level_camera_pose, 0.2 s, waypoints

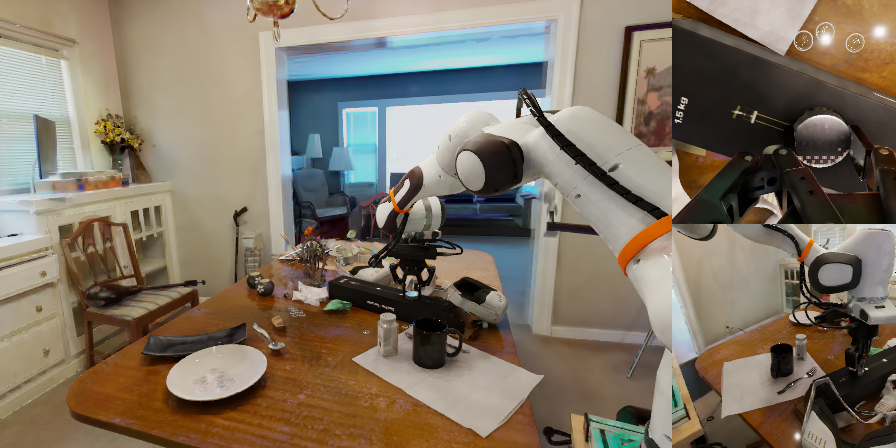R 230 437 1089, 2 100 2, -95 2 31, 42. Camera 519, 0 19 98, 100 1 0
R557609522502600502405502531042

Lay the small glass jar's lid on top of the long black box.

R557610522501600501405501531002
